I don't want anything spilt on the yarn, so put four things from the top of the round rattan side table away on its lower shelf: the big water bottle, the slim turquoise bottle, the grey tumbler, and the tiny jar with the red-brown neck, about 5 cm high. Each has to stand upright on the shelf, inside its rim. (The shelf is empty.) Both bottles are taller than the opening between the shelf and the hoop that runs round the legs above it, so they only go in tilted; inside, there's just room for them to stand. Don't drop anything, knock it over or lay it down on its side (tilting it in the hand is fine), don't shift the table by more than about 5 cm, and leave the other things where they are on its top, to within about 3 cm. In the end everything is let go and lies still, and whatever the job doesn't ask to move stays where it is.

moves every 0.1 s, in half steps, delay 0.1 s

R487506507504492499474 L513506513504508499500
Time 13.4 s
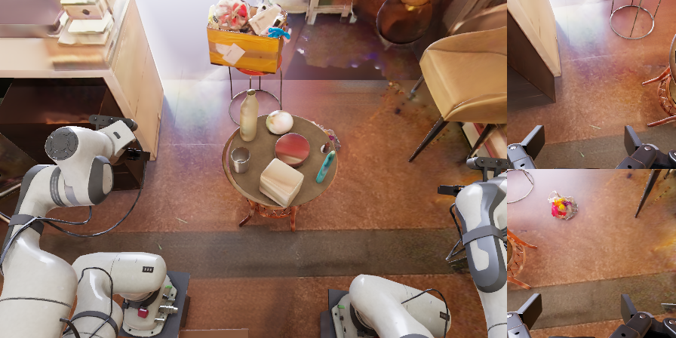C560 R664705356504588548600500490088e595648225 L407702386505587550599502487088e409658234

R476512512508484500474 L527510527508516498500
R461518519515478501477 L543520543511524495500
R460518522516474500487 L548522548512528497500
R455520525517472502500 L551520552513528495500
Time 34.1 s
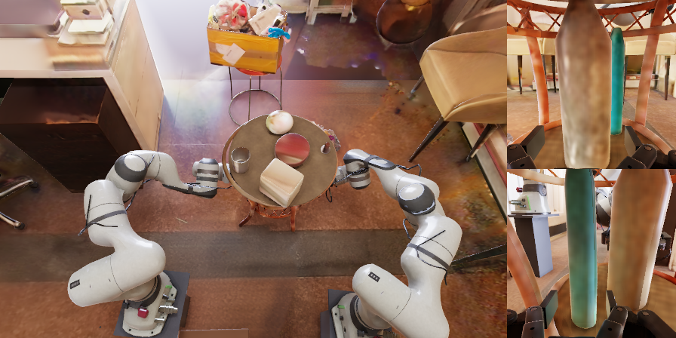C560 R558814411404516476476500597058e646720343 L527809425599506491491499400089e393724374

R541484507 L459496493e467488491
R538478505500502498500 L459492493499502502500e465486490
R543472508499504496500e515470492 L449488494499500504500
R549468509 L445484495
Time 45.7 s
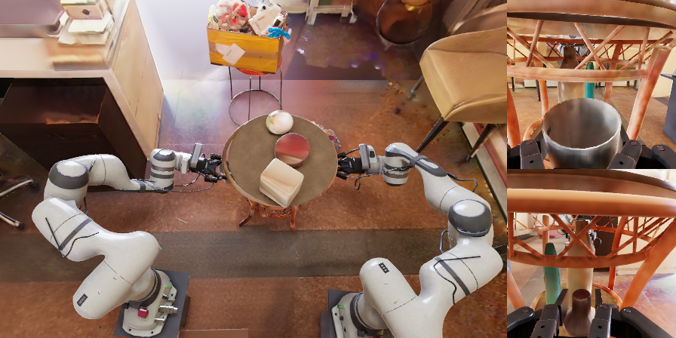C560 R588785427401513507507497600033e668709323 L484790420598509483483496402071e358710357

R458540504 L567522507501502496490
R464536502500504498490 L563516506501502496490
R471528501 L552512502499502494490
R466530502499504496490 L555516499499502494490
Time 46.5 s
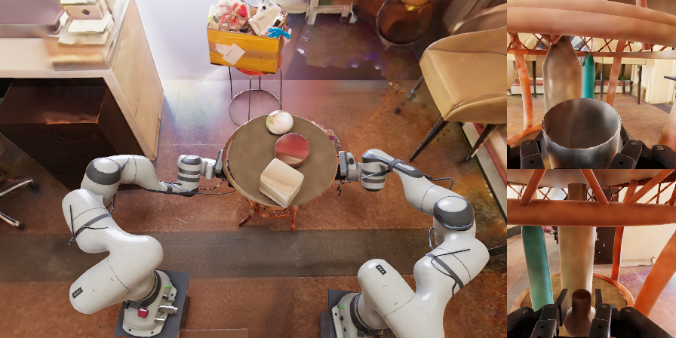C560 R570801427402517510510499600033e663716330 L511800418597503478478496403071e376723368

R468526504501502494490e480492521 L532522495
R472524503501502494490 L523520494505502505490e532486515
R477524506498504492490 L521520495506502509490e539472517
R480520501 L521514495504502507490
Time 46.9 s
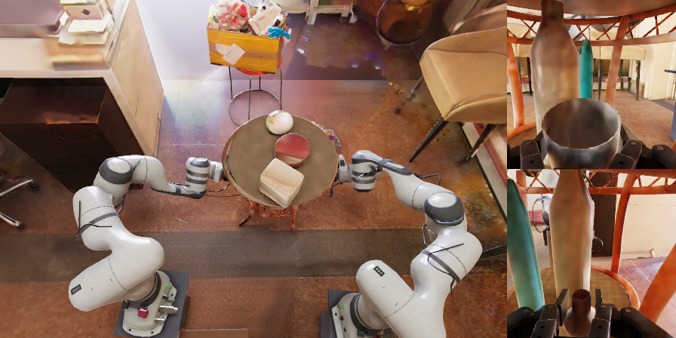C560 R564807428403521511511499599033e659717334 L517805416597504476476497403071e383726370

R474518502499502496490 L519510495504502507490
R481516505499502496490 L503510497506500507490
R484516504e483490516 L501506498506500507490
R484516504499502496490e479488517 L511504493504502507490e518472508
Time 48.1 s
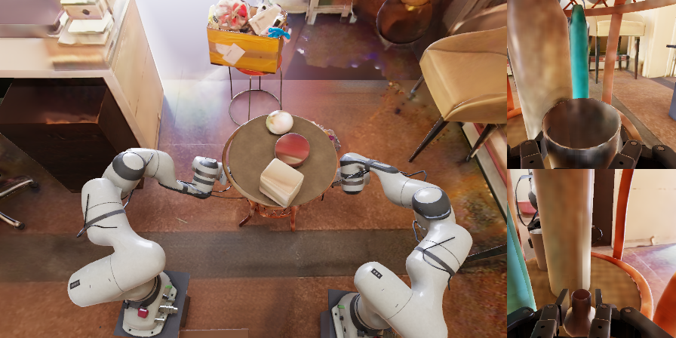C560 R555817429405527514514501599033e652718339 L523814414595519474474499404071e393720374

hold
hold
hold
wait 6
R502498500500500500521 L498500500500500500518
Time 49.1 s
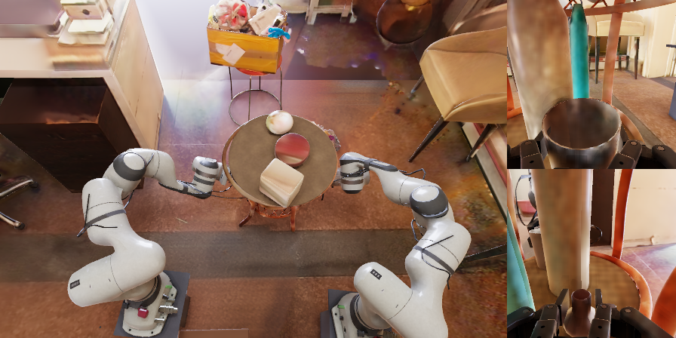C560 R555818429405527513514500599033e651717340 L523814414595519474474500404071e393720374

R502498500500500500521 L498500500500500500518
R502500500500500500521 L498500500500500500518
R502500500500500500514 L498500500500500500511
R504500499500500500506e493490506 L496500501
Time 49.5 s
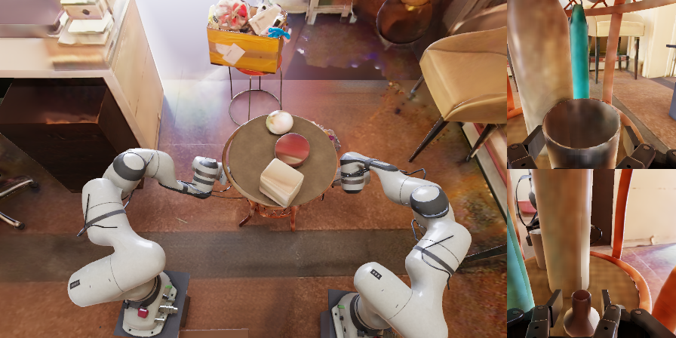C560 R556817429405527513514500599051e651717340 L523814414595518474474500404087e393720374

R506500499e493488506 L494500501
R514500499 L484500504
R520500499 L479500505
R538500495 L461498509
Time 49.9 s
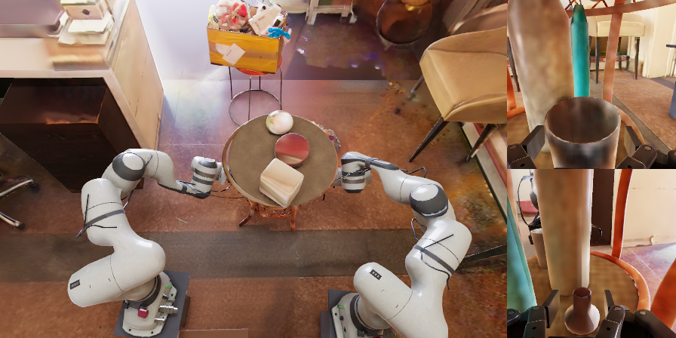C560 R557817429405527514514500599054e651715340 L521814415595518474474500403088e391720374

R550498492 L451498510
R559492488 L439496512500498502500
R560486484 L435492513
R559482480 L433486514500496500500
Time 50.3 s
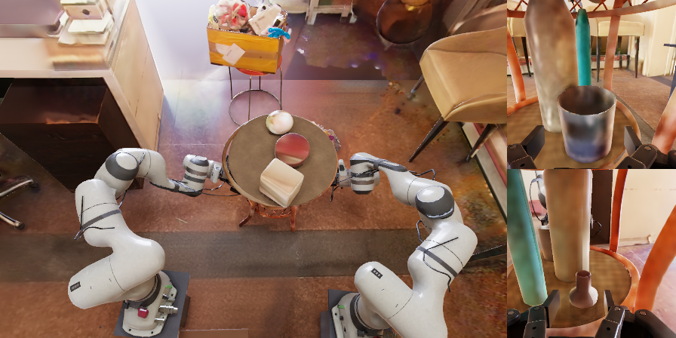C560 R568816427405527514515500599054e655713337 L511814418595519475475500403088e386718372

R557478478 L431484512
R545482481500496500500 L441488510500496500500
R545480481 L443486510500496500500
R547480481 L449484510500494502500
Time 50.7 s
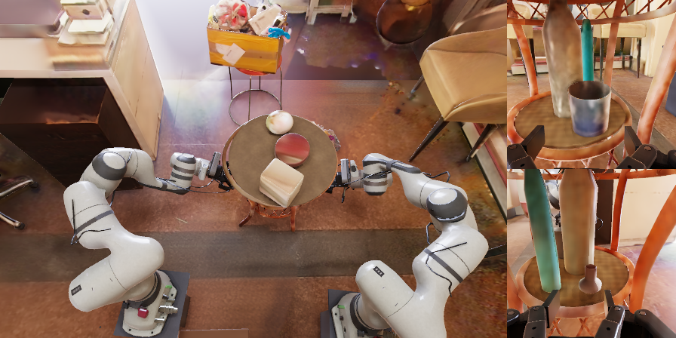C560 R579812423404527513514500599054e660708332 L497811421596518478478500403088e378714370

R546480479 L450482508500494500500
R533484482e523490474 L462484505
R521490487e516496482 L474490504500496500500
R519490491500498498500 L479492505
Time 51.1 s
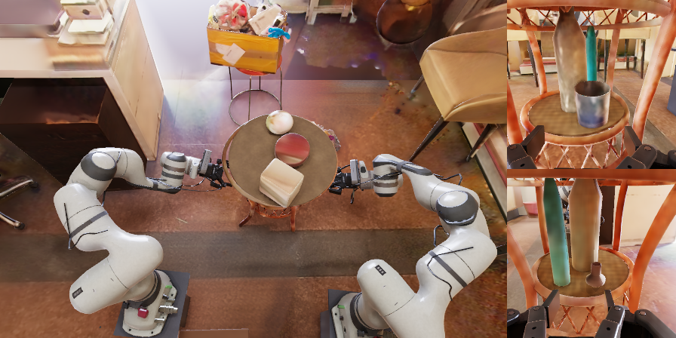C560 R587809420404527513513500599054e663705329 L488808423597518481481500402088e373711367

R519490491 L481492505
R515492492 L480492503498496500500
R513496493 L484494502
R513496493 L486494501
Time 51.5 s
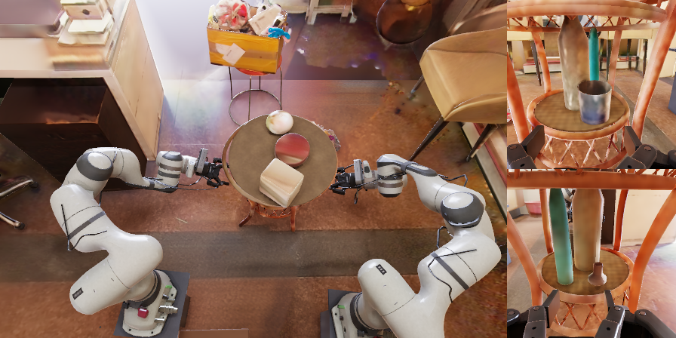C560 R591806419405527512513500599054e665703326 L484807424597518483483500401088e370709366

R513494493 L488494503
R513494493 L488494501500498500500e488498493
R509496494 L490496500e486500491
R505498495 L494498499
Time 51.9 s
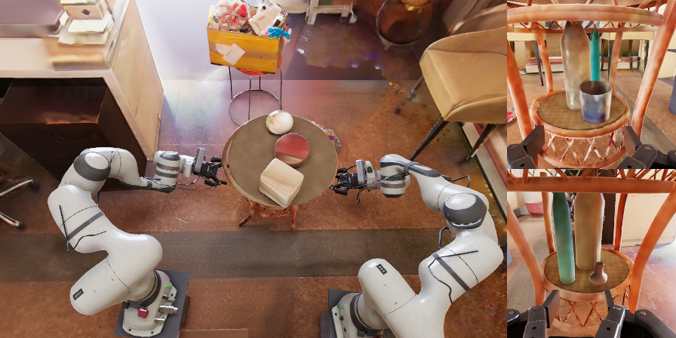C560 R593805418405527512513500599054e666702325 L481806425597518484484500401088e369708365

hold
L504502501
hold
hold
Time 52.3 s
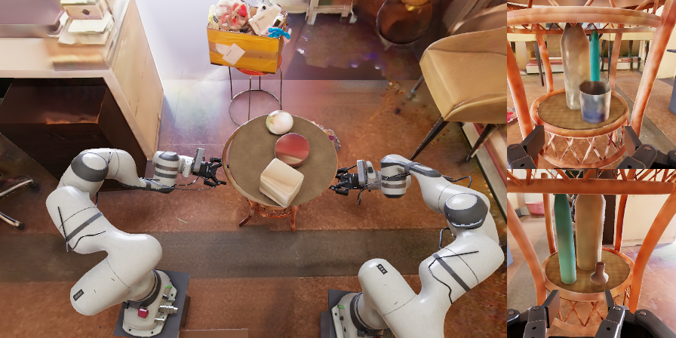C560 R594805417404527512512500599054e666701325 L481805424597518484484500401088e368708364

hold
hold
hold
hold
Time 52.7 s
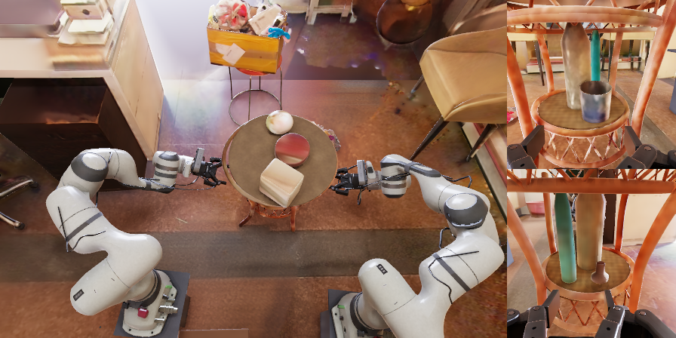C560 R594805417405527512512500599054e666701325 L481805425597518485484500401088e368708364

hold
hold
hold
hold
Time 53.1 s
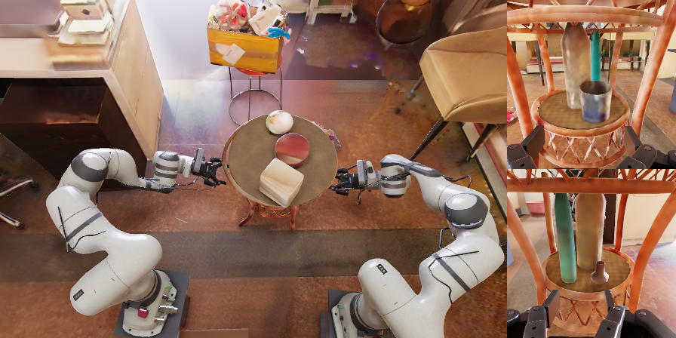C560 R594805417405527512512500599054e666701325 L481805425597518485484500401088e368708364

hold
hold
hold
hold
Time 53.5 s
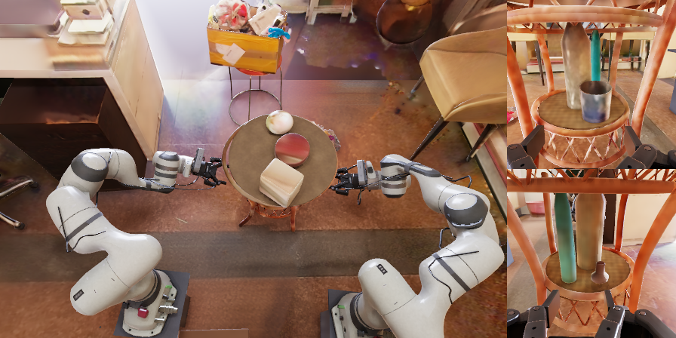C560 R594805417405528512512500599054e666701325 L481805425597518485484500401088e368708364

done
